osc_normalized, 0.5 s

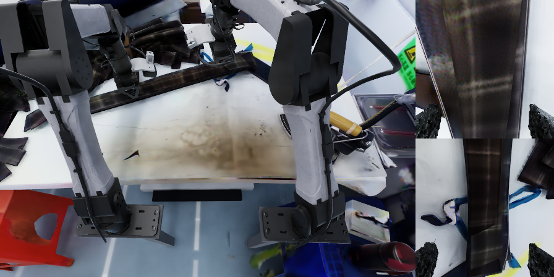R 489 -9 141, 35 14 -93, 87 31 38, 74. L 427 278 41, 5 1 -100, -94 -33 -5, 71. Camera -81 -3 562, 51 3 -86, 2 -100 -2

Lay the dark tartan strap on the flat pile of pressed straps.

[0.000, 0.000, -0.016, -0.004, 0.009, 0.000, -0.58, -0.001, 0.001, 0.023, 0.003, 0.000, -0.007, -0.52]
